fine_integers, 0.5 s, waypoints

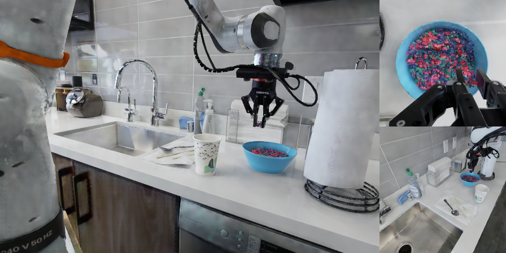R 634 -23 152, -1 0 -100, -30 95 0, 23. Camera 6 -419 294, 62 75 -22, 77 -63 3
63445,-2313,15225,4786,-30960,-16,2281

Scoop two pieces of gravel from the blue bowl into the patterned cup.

57217,142,15147,3403,-31165,-2,23
